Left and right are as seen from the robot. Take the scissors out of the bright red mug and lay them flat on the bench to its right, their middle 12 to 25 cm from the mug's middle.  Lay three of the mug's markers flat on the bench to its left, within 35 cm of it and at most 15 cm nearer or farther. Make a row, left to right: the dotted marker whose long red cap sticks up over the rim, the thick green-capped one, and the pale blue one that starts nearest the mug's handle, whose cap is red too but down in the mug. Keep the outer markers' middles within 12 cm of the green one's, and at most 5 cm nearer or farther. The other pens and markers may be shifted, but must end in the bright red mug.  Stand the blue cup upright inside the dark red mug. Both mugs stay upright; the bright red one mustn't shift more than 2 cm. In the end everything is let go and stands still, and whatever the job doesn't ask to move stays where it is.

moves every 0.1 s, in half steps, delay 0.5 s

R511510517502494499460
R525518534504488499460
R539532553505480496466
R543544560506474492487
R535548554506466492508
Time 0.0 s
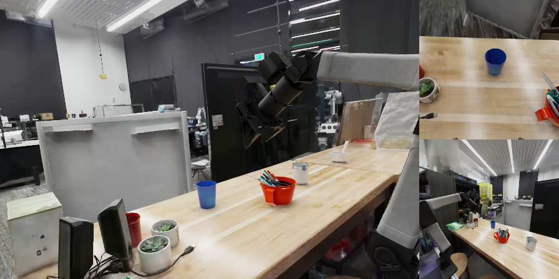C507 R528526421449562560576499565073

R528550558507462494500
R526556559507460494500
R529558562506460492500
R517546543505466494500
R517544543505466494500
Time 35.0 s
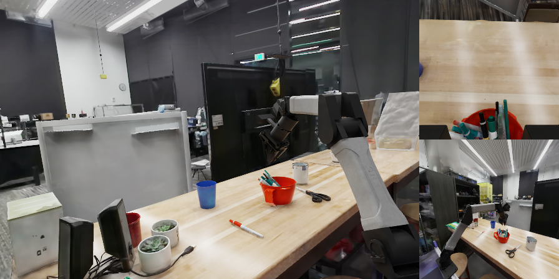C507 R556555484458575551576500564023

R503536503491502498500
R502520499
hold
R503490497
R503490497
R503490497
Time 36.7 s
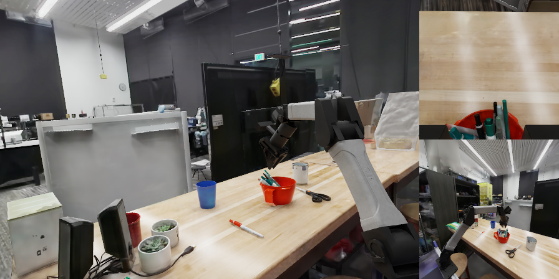C507 R556563486459578548577502564023

R499492502
R499494502
hold
hold
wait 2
R492520509500500500483
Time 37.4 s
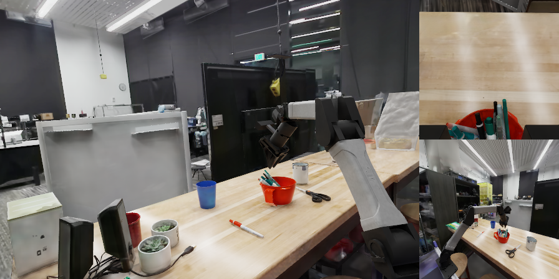C507 R556561486459577548577501564023

R484536515500502500483
R480550523500502500492
R478562525498502501506
R477568521496500501506
R479574519496500499506
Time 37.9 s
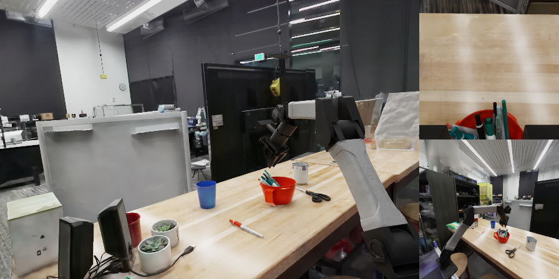C507 R556561486459577549577501564014

R484582515491500498506
R485584513491500498506
R489576512491500498506
R488574510491500498506
R488572510491498498506
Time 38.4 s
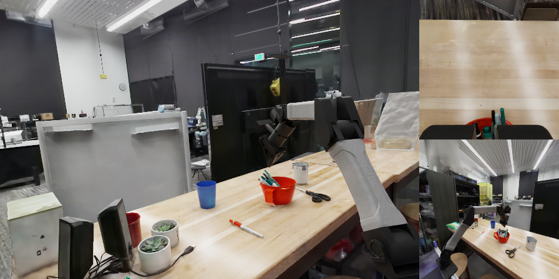C507 R554561489459574553578499563000

R488576510491498498506
R488578508489498499506
R489576503489498499505
R490570501489498499505
R490564501489498499505
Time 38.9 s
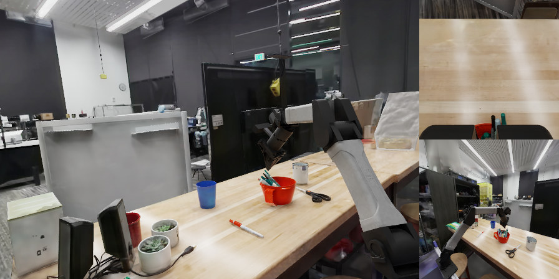C507 R553565490459574553579499562000

R490560501491498498505
R490558501491498498505
R491554498491498498505
R495540497491500498505
R498516501498500499505
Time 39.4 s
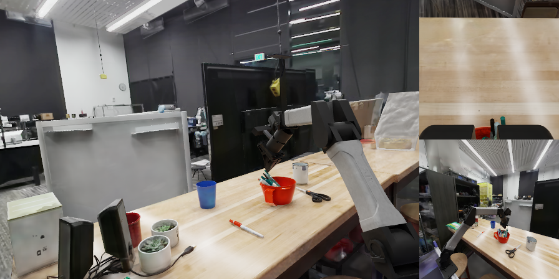C507 R553567491459574553579499562001

R501496502502500499505
R504494499502500499505
R502494499500500500505
R502492499500500500505
R504492499500500500505
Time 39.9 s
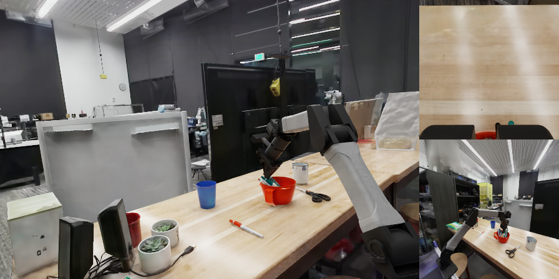C507 R551576491459577549578502563001

R504492499500500500505
R504492499500500500505
R501492498500500500505
R499492498500500500505
R499494498500500500505
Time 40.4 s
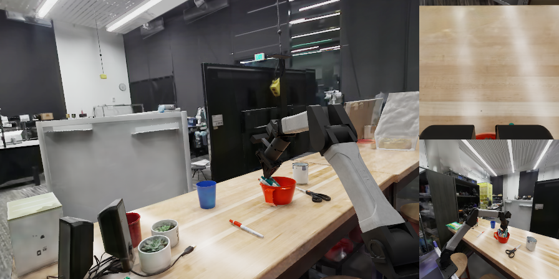C507 R551576491459577549578502563001

R502494499500500500505
R502494499502500499505
R500496500502500499505
R498496501502500499505
R501496502502500499505
R502496501502500499505
R502496501502500499505
R503496503502500499540
R504496505502500499540
R504496505502500499530
R501496504501500502509
R499496504
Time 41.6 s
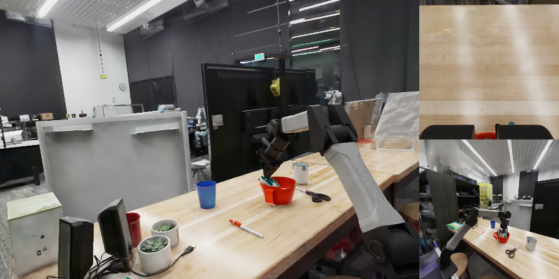C507 R551575491459577549578502563001

R499496504
R499496502
hold
R500504500
R500504500
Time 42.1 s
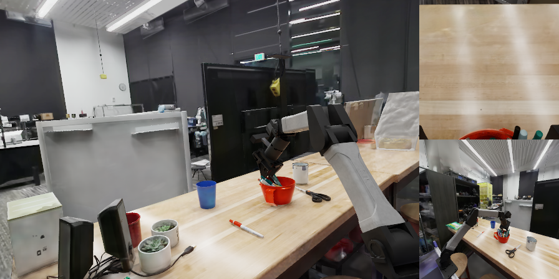C507 R552575491460577549578501562044

R500504500
R500504500
R500504500
R500504500
R500504500
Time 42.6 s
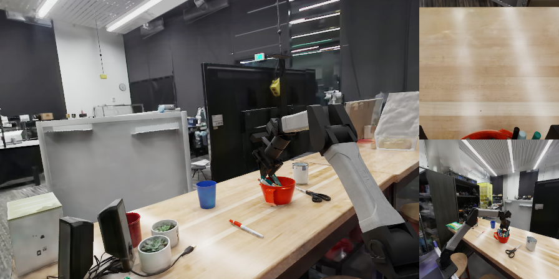C507 R552574491459577549578501562044

R500504500
R500504500
R500504500
R500504500
R500504500
R500504500
R500504500
hold
R500504500
R500504500
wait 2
R500504500500500500482
R500504500500500500482
R504508499501496504492
R508512498505492509509
R509516495507490515500
R511514495507488517500
R504486499512490513500
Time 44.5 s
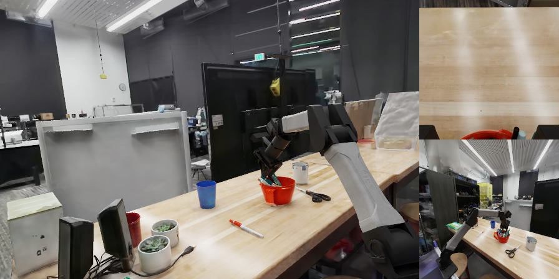C507 R552574491459577549578502563016

R504484499514488512500
R508488498514488512500
R510490497511490509500
R514494498511490509500
R516500497511492509500
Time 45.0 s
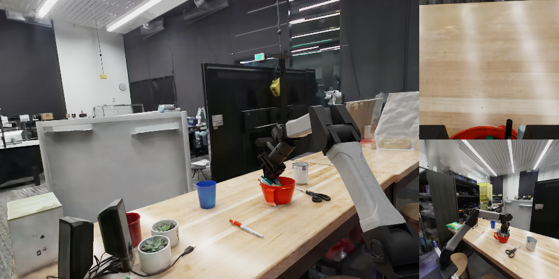C507 R553580490450573547575509566024

R517500495510494505500
R517500495506498500500
R518500497505500496500
R518502497505502494500
R518502497502502493500
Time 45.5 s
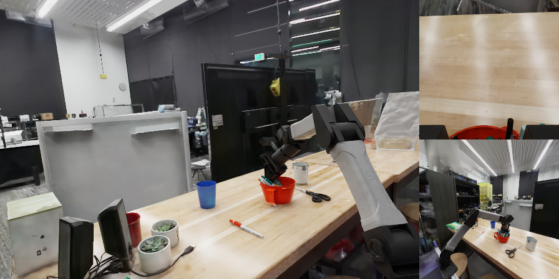C507 R552579490440565546569513571024

R518502497502504493500
R518500497502504493500
R515502495500504494500
R513502496
R508500498
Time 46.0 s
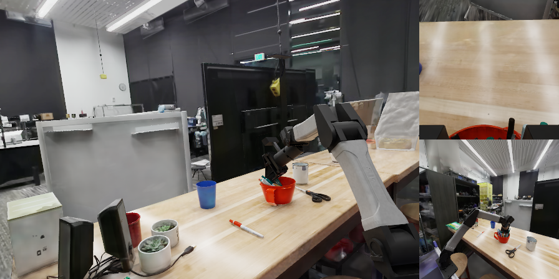C507 R552579490436562546567514573024

hold
R499498496
R497498497
R497498497
R497498497
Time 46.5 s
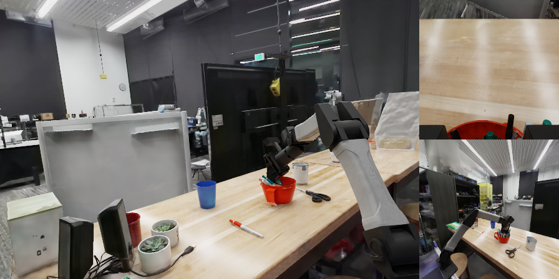C507 R555579490439563548568511573024

R495498497
R495496497
R495496497
R495496497
R498496499
R496496499
R496496499
R496496501
R496496501
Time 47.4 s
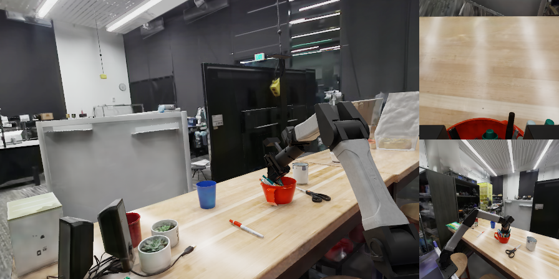C507 R555580490440564548569511572024

R496496501
R497496503
R497496503
R497496503502498501476
R497496503502498501476
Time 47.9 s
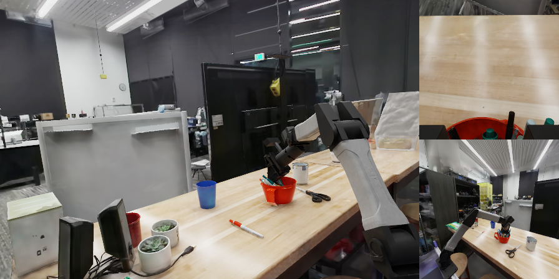C507 R555580489440565547569511572024

R497496505502498501485
R497496505502500501486
R497496505502500501486
R497496505
R497496505
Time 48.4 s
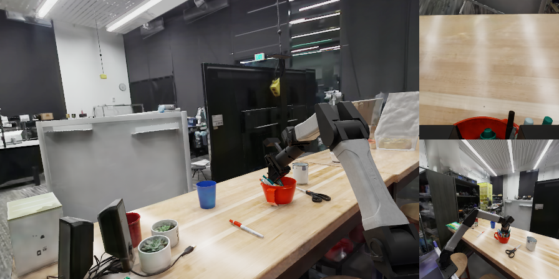C507 R555580489440565547569511572016

R497496505
R497496505
R497496505
R497496505
R497496505
R497496505
R499496504
R499498504
R501498502
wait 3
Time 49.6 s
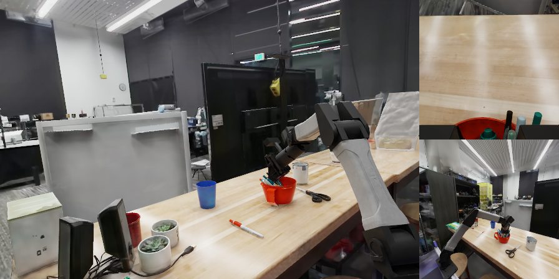C507 R555580489440564547569511572016

hold
R498482501
R497466503
R497448503
R498444501
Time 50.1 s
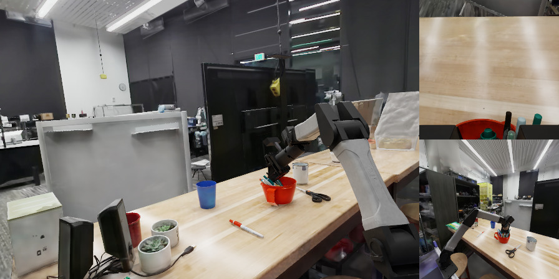C507 R555579490440564548569511572015

R498440492492500500490
R495438485487500500490
R492436481485500498490
R489446478481500499490
R474492447471500494490
R459534418463502488490
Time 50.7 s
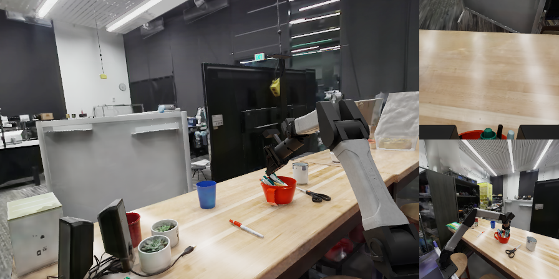C507 R555567494439560552569507572015

R458562410458504485490
R458554402464506484490
R466526408476508482490
R472512406482510480490
R482500434489508484490
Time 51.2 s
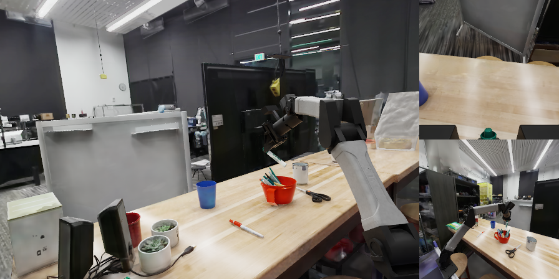C507 R552548493439558554568504573015

R479506435489508484490
R479520429487510483490
R473532416482510480490
R478524434487508483490
R477520436489508483490
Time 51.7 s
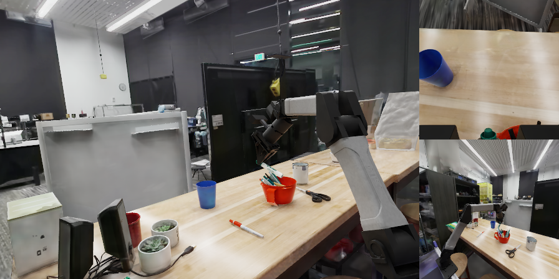C507 R541554477445571544569509572015

R479522431486510481490
R478528419485512479490
R484526434487510483490
R484540434484510482490
R487554441484510480490
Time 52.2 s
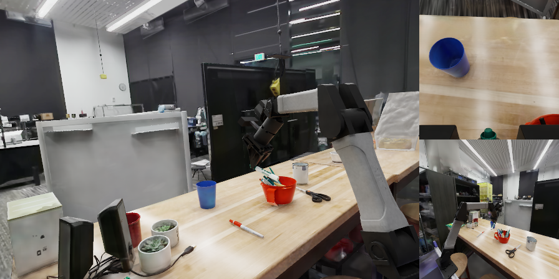C507 R533556465450577540570508571015

R485570436482512476490
R493556448485510479490
R489562457488508481490
R493570471490510482490
R495590470487510479490
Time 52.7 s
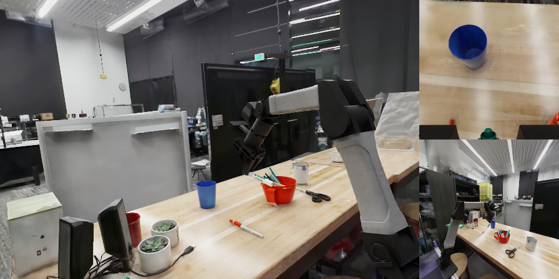C507 R526560454458583537572506569015

R501580477488508481490
R496584478486506481490
R499586482487506483490
R503586482487506483490
R505586482489506483490
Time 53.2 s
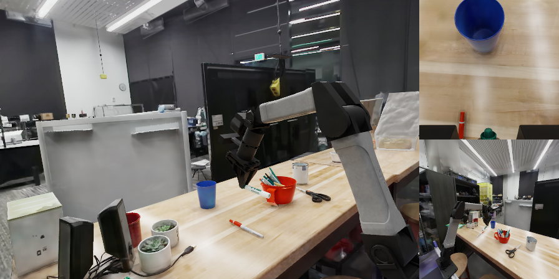C507 R522569446466588533575504566015

R507578483490504486490
R509570487493504490490
R509556489493502490490
R510552491495502491490
R510550491495502491490
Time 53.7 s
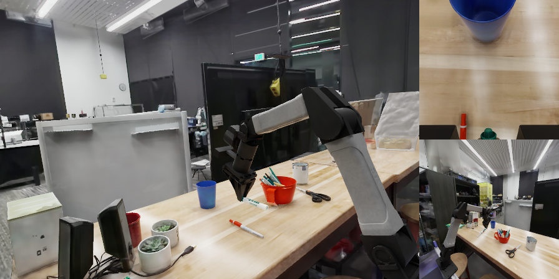C507 R519579444472591530576502565015

R511554488493502490490
R512554486493500490490
R511554486493500490490
R512554484491500490490
R512548484491500490490
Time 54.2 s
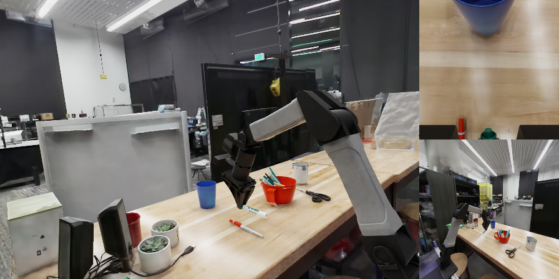C507 R518585444472591530577502564015

R512544486491500490490
R514540483491500490490
R514540483491500490490
R515540481490500488490
R515540481490500488490
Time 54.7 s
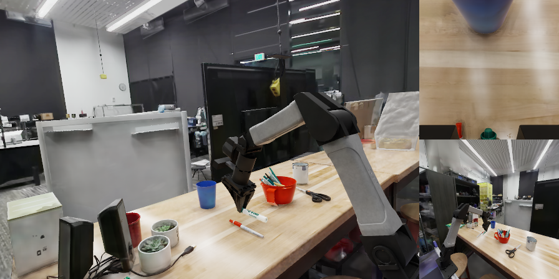C507 R518588444472591531577502564015

R516536483491500490490
R511522486493500492490
R507506494
R501496498
R500494500
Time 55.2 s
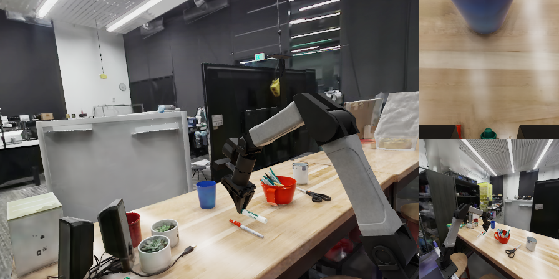C507 R519590444474592530577501564015

R500494500
R499494502
R499494502
R497494503
R497494505
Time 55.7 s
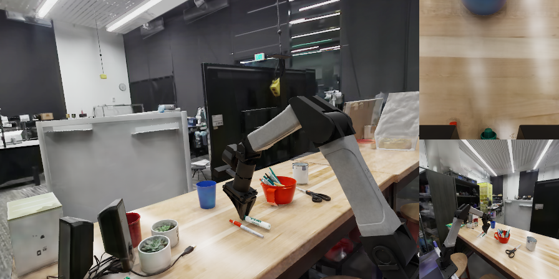C507 R520593441477594527577501564015

R497494505
R497494505
R497494505
R499496502
hold
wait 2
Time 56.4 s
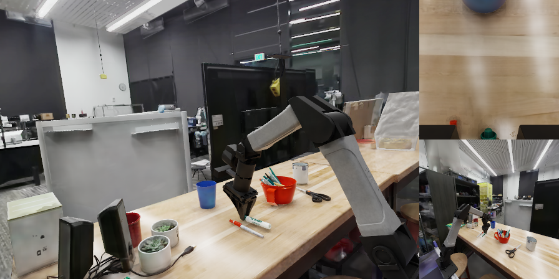C507 R520593441477594526577500564015

R500498500501500502514
R500496500501500502514
R500496500501500502513
R500496500
R500496500
R500496500
R500496500
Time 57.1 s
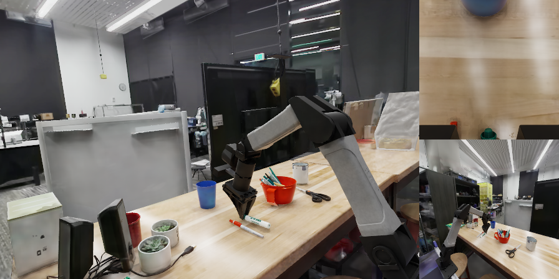C507 R520593442477594527577500564029

R500496500
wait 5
R505474496
R509452495
R523432501509492503500
R533418511517482507500
R547416526526474511500
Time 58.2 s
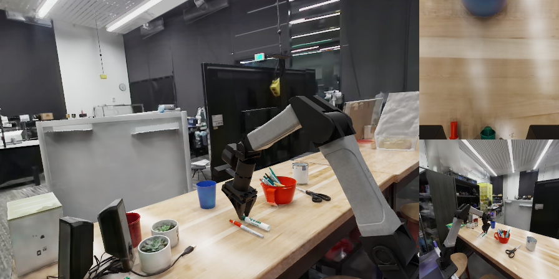C507 R520592442477593527577500564027

R559428528530468510500
R560442532530462510500
R554450534532458509500
R549450539534456511500
R547448540537454512500
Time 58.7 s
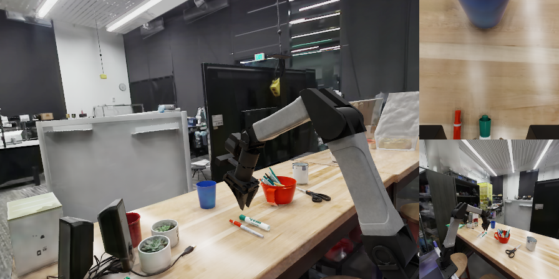C507 R523579443471589534574498568027

R549450544538454514500
R551456545538452514500
R553466545538452514500
R549474539535454512500
R529484527528462510500
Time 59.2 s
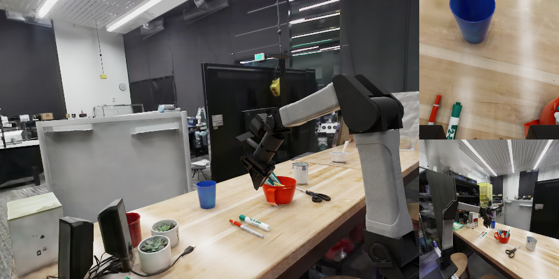C507 R537566449457579544560489579027

R520488523526464509500
R515490523524466510500
R515494523522468510500
R517500522519474507500
R506514521512480505500
